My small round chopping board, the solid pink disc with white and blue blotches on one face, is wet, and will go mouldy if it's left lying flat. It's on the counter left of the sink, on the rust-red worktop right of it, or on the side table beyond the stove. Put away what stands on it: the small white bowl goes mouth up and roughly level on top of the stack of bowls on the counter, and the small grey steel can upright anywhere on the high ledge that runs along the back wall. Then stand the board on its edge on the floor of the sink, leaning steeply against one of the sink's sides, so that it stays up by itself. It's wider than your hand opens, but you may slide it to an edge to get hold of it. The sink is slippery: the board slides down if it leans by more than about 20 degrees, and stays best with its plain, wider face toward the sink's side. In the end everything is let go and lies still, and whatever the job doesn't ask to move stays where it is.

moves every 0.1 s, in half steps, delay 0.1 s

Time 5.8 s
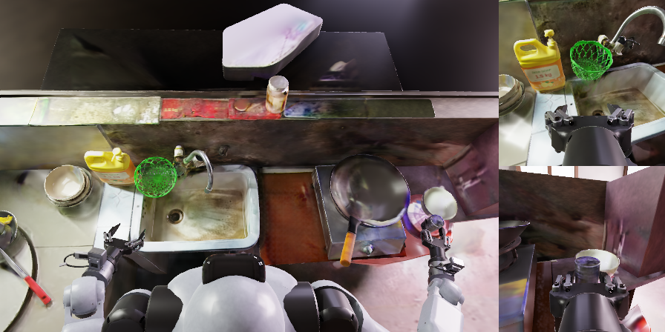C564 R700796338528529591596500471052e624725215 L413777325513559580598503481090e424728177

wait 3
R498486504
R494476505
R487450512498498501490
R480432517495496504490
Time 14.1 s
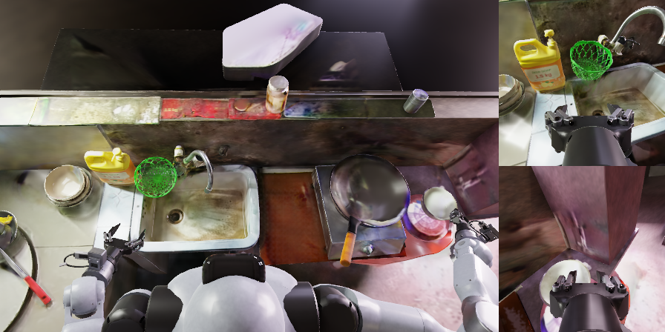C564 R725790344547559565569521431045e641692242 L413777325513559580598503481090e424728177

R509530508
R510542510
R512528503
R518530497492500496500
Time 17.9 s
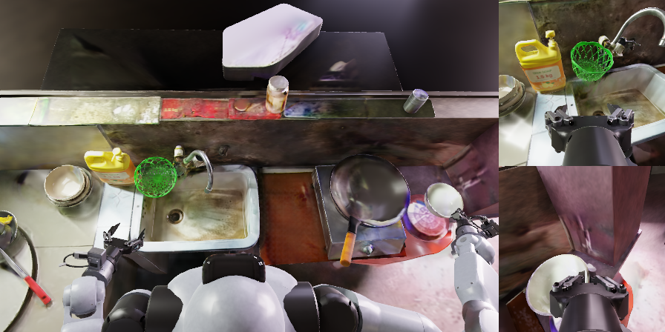C564 R718781347545560566570523432009e639694232 L413777325513559580598503481090e422726176

R418388537509492506491 L510500503500502497500
R415390533509490506491 L521498504499504496500
R407406529508488504491 L542498509497510490500e450476510
R402420529507488502491 L562496513498516484500e434474519
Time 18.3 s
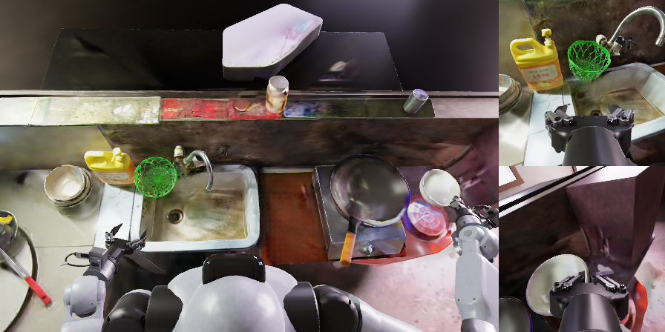C564 R700758353537558572573529438009e635697220 L420776326521558578597497476090e416725179

R388444527505484504491 L581500515496522481491
R379458528504480502491 L596500515493526478491
R372480523501478502492 L603498521495528476489
R365490523502476499491 L606498521496526475493e412494563
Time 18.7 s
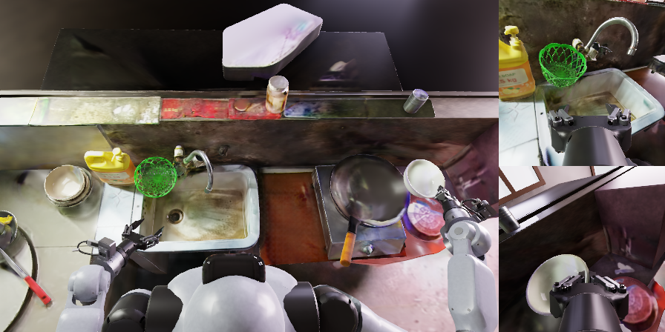C564 R679751357528557577579532448009e633698215 L437776329542556571590483460080e405725186

R363496520502476499491 L607498520494524475491e409492573
R362496519500476500492 L608500517490522477494
R363498520500476500491e500482497 L610492523489514478492
R363498520500476500492e505480504 L614486525487510480494e449528588
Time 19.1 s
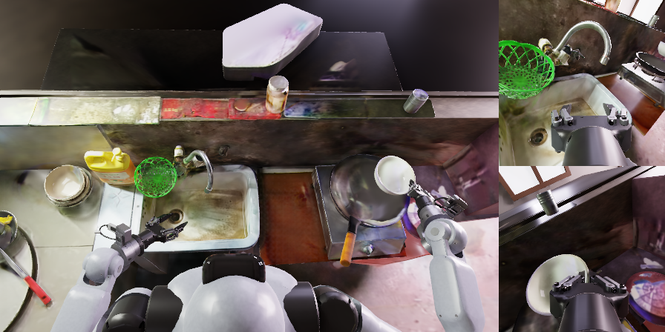C564 R653750361516556581587532461009e632697213 L460775334561551561579465450070e393730200

R360496520500474500491 L621478525488506481492e458532594
R360494520502476499492 L622480519485502484494
R363498517502476499492 L627474520482500483492
R360500517500476500492 L628470524484500482494e485546621
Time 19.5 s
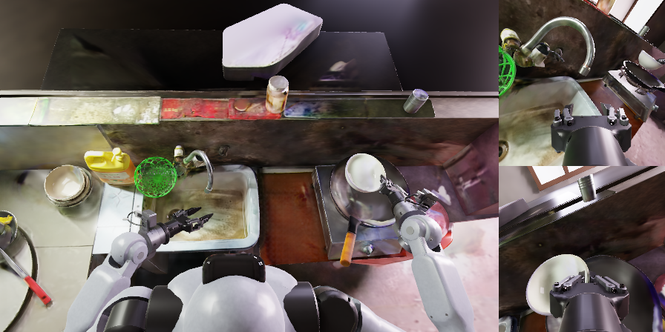C564 R626749365502556583592531477009e634695216 L484769340568547556573449454061e391742220

R369508515499480498492 L623478521485502486492e499546626
R372518516498482497492 L618482521484500489495
R380536513496488495492 L610482533491502494494
R384548509496492495492 L603484541497506500500e539536636
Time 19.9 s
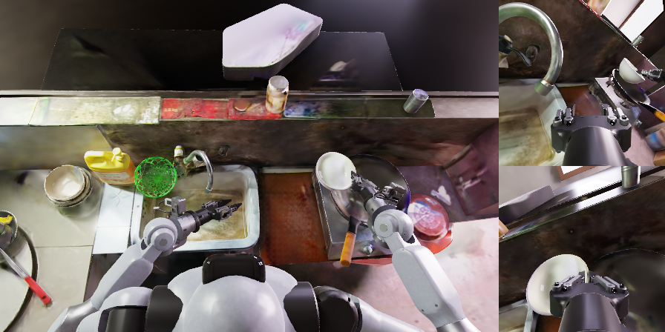C564 R600754370495556583595529486009e638692230 L512762347573545551567440456052e397754250

R390560503492494493492 L587492557504510512500e526508655
R397564502493496490492 L579494566509512518500
R411556501495496494491 L571494575514512525500
R424550499494496495491 L567498577516512528500e520440664
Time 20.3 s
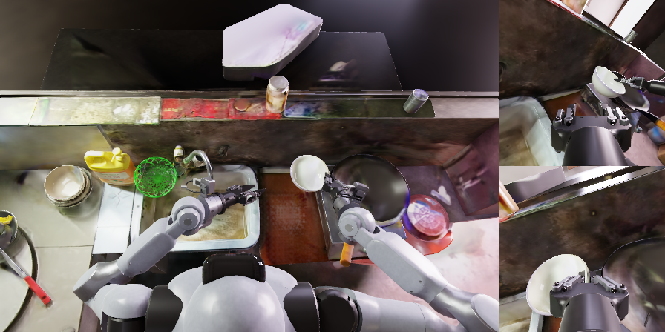C564 R583763371496559581596524487009e642688247 L529758360573548548568451446051e405754277

R452534499495498496492 L561500579519514528495e519422656
R466522498 L557502580516512528495
R486512498 L543506570514508525500
R495506496 L533508560510506520500e522428583
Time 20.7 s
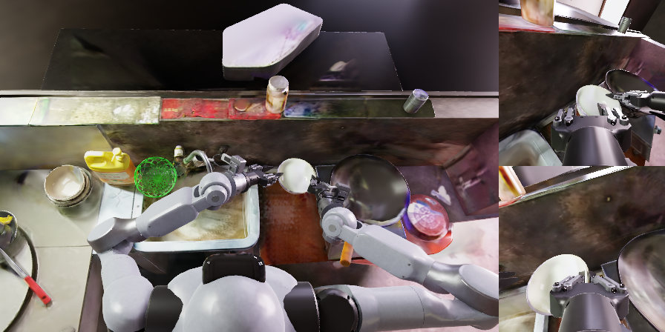C564 R576768372496560580597522488009e642687259 L543753375569554548568472432046e411741304

L516514541505502514500e507438557
L503512530503500510500
L494520515499498506500
L489518508
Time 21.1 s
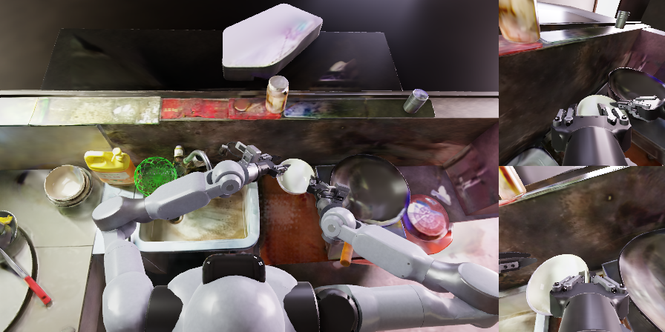C564 R576768372496560580597522487009e642686260 L548752380568555549567481429046e415732315

L484520502496496501500e489494498
L484520502494496502500e489494498
L482520506496494501500
L482520506496494501500
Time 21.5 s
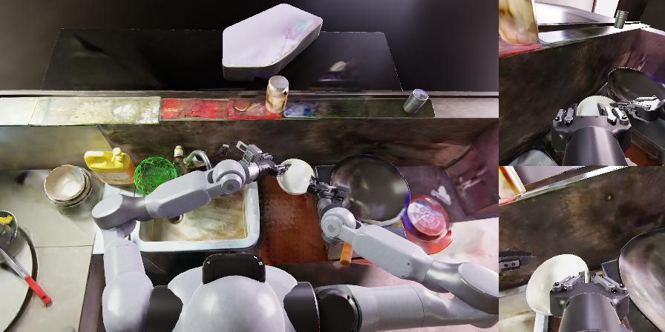C564 R576768371497560580597522487009e642686260 L548753380567556549568480429046e415731315

L488514501
L494506502
L496504501
L496504501
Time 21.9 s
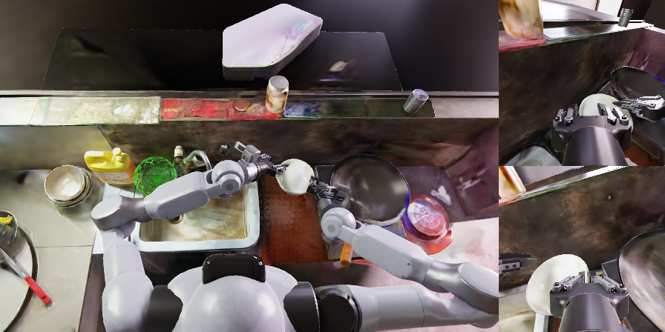C564 R576768371497561580597522487009e642686260 L546754381567557549569479430046e414731315

hold
hold
hold
L502508503
L504514505
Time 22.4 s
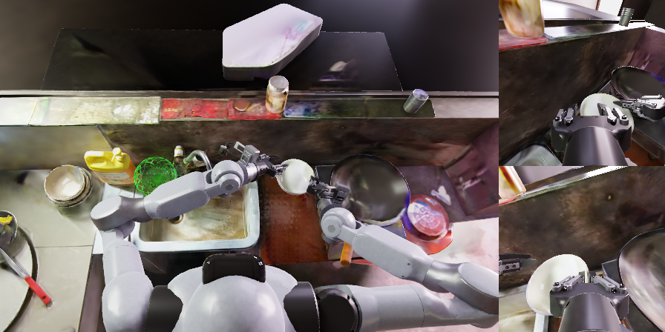C564 R576768371497561580597522487009e642686260 L546755381566557549569479430046e414730315

L509530508e498476514
L514542512e499470518
L507548520
L507548520
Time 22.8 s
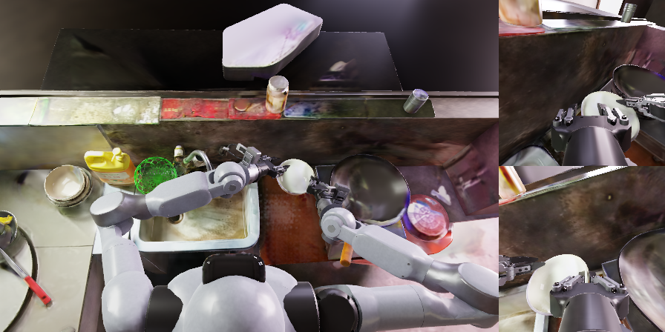C564 R576768371497561580597522487009e642686260 L548762384566557549569479430046e414727317

L510534510e506480515
L508526504e502470519
L502510506501500502460
L500504503501500502460
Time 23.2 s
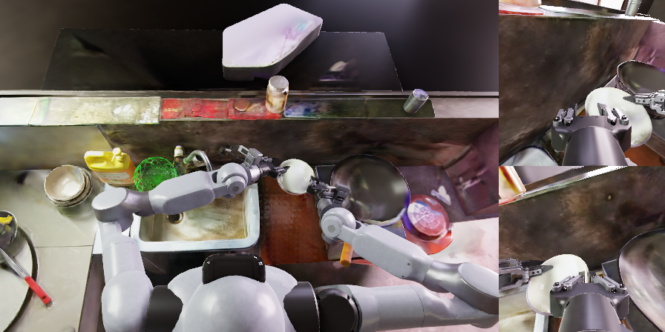C564 R576768371497561580597522487009e642686260 L549768385566557549569479431034e415725319

L502500499500500500466
L501498502500500500486
L496500505501500502493
L496500505501500502493
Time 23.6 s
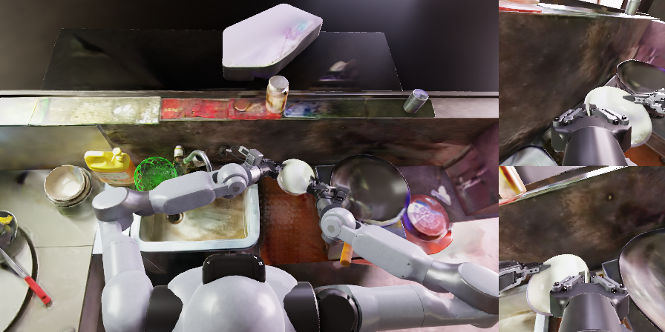C564 R575768371496560580597522488009e642686260 L550768385566557548568479430008e415725319

L496498505501500502493
L498500504
L498500504
L498500504
L498500504
L498500504
L498500504
L498500504
L498500504
R500500500499500498523 L497500502
R500500500499500498523 L497500502
R498500501500500500519
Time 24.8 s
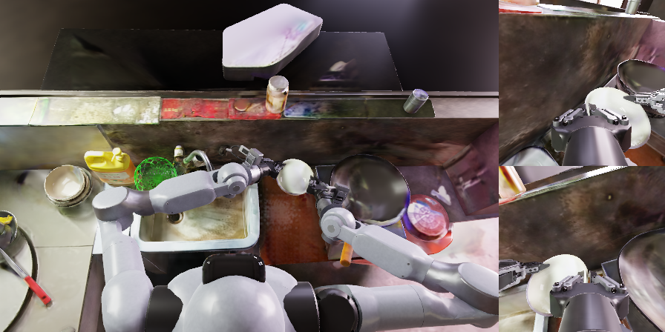C564 R576768371497561579597521487026e642686260 L548769386565558549570481431006e415724319

R497500500500500500506 L508494494
L510494493
L506494495
L505496496
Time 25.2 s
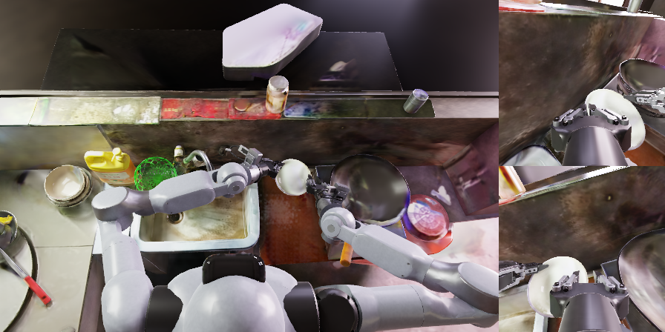C564 R576768372497561580597521487031e642686260 L549768385566558549569480430006e415724319

L502496499
R499494498
R499486498
R503468498
